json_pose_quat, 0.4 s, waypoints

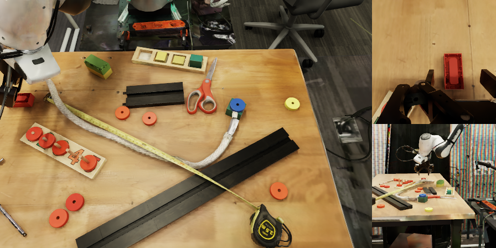R 532 -295 60, 1 -58 -82, -100 -1 0, 66. Camera 892 125 541, -46 1 -89, 3 100 -1
{"arm": {"position": [0.532, -0.295, 0.060], "rotation": [0.214, 0.677, -0.671, 0.216], "gripper": 0.066}}

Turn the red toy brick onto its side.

{"arm": {"position": [0.532, -0.307, 0.024], "rotation": [0.212, 0.677, -0.670, 0.216]}}
